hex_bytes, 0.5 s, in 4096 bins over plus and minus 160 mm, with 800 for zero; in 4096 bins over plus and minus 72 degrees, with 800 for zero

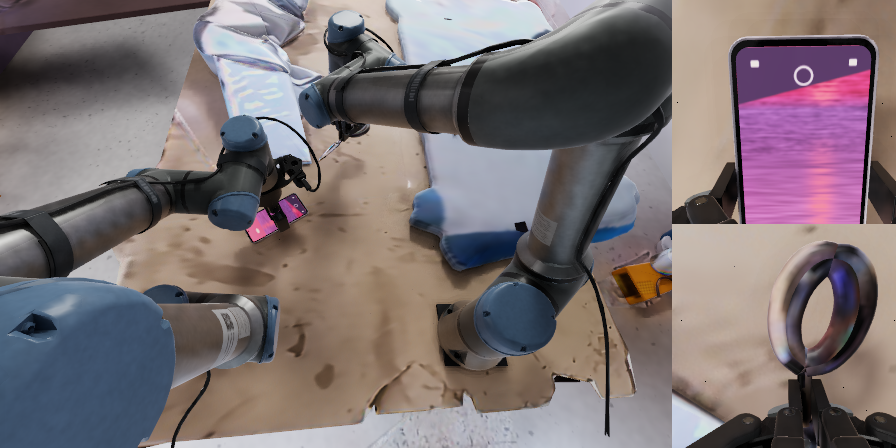R 14 675 634, 0 100 0, 78 0 -62, 9. L -167 711 386, 0 100 0, 54 0 -84, 79. Camera 762, -1 89 46, 100 1 0

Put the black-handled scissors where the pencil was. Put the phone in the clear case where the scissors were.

CA439A8BD7FE7F96AFFFEC09D6E7CB8008008008FF
